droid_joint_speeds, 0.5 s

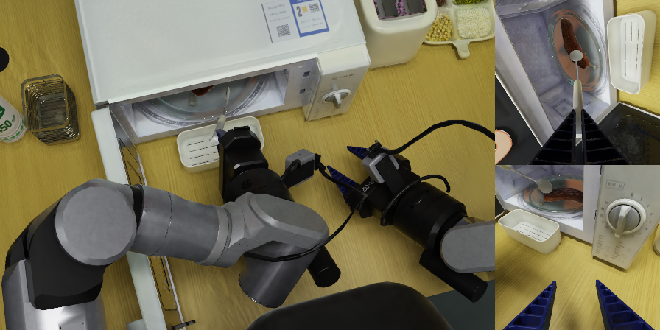R joints -47 -77 97 -119 55 39 35, 374 -194 102, 76 44 -47, 50 -87 0, 49. L joints -104 22 -103 -109 39 92 63, 437 1 203, 78 7 -62, -62 20 -76, 9. Camera 144 34 1124, 25 -7 -97, -25 -97 0

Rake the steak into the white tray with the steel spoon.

[0.00, 0.00, 0.00, 0.00, 0.00, 0.00, 0.00, 0.52, 0.07, -0.04, -0.10, 0.18, -0.19, -0.10, -0.03, 1.00]
